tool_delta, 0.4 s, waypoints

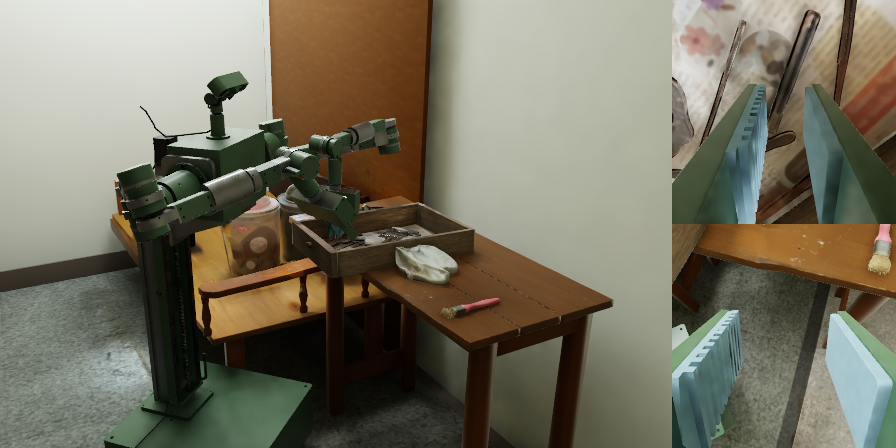R 24 568 1496, 47 77 44, 69 0 -73, 39. L -6 752 1970, -1 100 0, -92 -1 38, 17. Camera 804, 0 34 94, 100 0 0

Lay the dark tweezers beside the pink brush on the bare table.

R500500500501500498499 L511531511501499502499
